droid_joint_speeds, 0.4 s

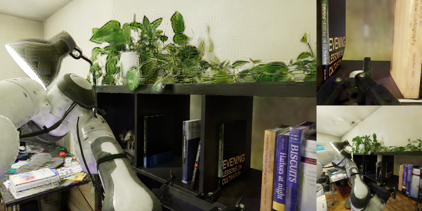R joints 45 76 -53 -148 -149 71 59, 528 -219 80, 97 -3 24, -3 -100 2, 60. Camera 23 -448 346, 72 69 -7, 70 -72 1

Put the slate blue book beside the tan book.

[0.23, -0.92, 0.15, -0.18, -0.19, 0.24, -0.83, 0.32]
